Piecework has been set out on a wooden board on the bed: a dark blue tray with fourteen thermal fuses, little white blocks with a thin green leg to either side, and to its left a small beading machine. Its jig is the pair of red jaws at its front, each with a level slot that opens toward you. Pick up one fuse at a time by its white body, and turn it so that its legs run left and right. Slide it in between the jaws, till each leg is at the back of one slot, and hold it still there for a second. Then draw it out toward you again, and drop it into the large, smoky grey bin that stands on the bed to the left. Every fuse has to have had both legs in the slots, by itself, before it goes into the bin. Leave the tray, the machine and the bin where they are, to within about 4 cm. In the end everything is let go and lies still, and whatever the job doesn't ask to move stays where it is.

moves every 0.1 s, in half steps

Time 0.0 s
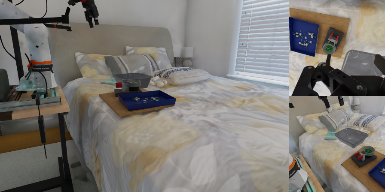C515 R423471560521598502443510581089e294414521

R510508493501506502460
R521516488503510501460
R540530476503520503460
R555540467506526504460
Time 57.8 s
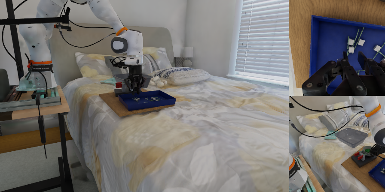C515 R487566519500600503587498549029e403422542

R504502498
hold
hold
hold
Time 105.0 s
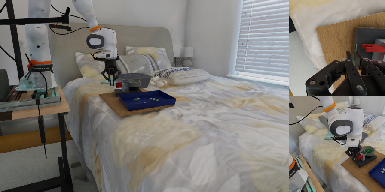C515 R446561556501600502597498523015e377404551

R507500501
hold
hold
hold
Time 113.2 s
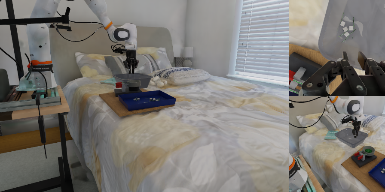C515 R475548607500600501573500569029e387414567

R524486402500476500500
R518488402499476498500
R516492403499474498500
R514492404499474498500
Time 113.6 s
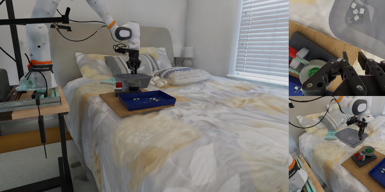C515 R480548593500600501565500576029e389413562

R516492403501474497500
R516492403501474497500
R518492402501474497500
R520492401501474497500
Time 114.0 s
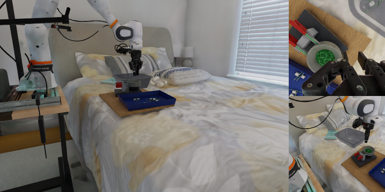C515 R485548579499600501556500583029e391413557

R519494406501476497500
R522494407501476497500
R525494408501474497500
R529494408500474496500
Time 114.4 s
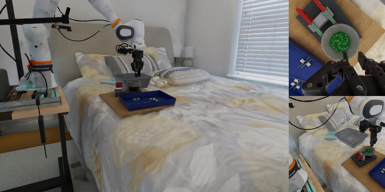C515 R488548565500600502547499588029e392413552

R532496409500474496500
R534500408501474497500
R534504410499474498500
R534516410499474498500
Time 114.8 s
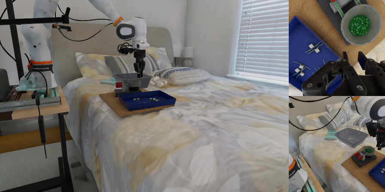C515 R493547551501600502537498593029e394414547

R535524412499474498500
R534530415500474500500
R533540417500474500500
R535546421500474500500
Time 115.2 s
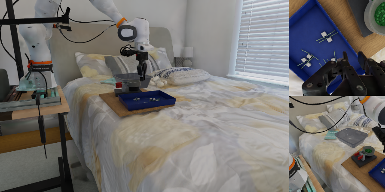C515 R496550537501600502526498597029e398418543

R534552424500474500500
R535554432499476498500
R536552442501478497500
R535548456501480497500
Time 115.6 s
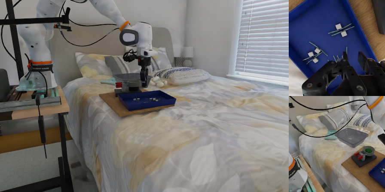C515 R499557527500600503516497599029e403423538

R537542475500484496500
R536538488498488496500
R534532498498490496500
R531528501498492496500
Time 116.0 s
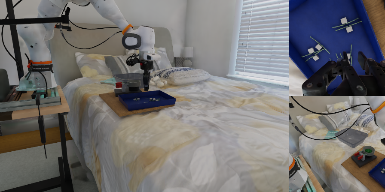C515 R503562525500600503512497599029e407428537

R529524500498492496500
R525522498498494496500
R520516496498494496500
R513512494498494496500
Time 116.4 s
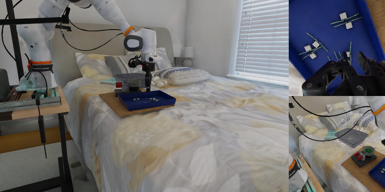C515 R505564525500600503511497599029e409430537

R510508493498494496500
R508506494
R511510495
R514514496
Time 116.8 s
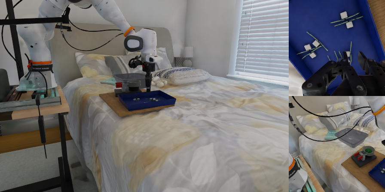C515 R506564525500600503510497599029e409431537

R514516496
R512514497
R512512497
R510508498
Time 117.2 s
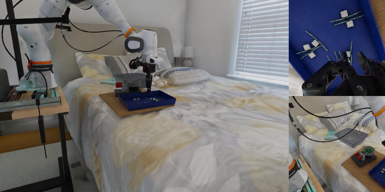C515 R506566525500600503510497599029e410432537

R509506496
R507504497
R507504497
R505504498
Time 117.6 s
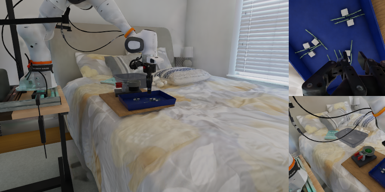C515 R507566525501600503509497600029e410432537

R503504497
hold
hold
hold
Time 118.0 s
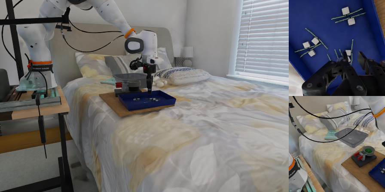C515 R507566525501600503509497600029e411432537

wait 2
R496504500498500496500
R493508499499500492500
R487514499498500490500
R483514501499500492500
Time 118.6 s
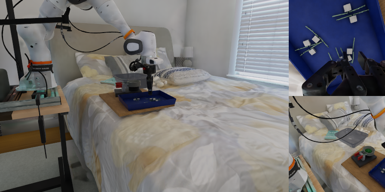C515 R508568524506600502509498600029e411432537

R482508504
R485502505
R487496506
R488494508
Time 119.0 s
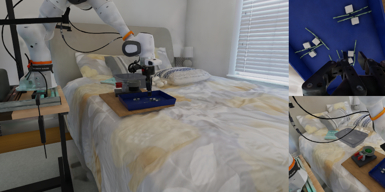C515 R507569524507600501509498600029e411432537

R492498508
R494500507
R498500505
R499502503
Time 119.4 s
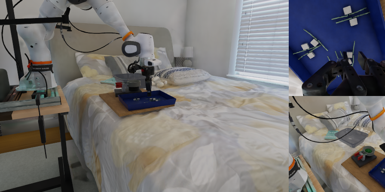C515 R507570525507600502508498600029e411432537

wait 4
R503508501
R504514500
R507518501
R508522499
R508526499
R511526500
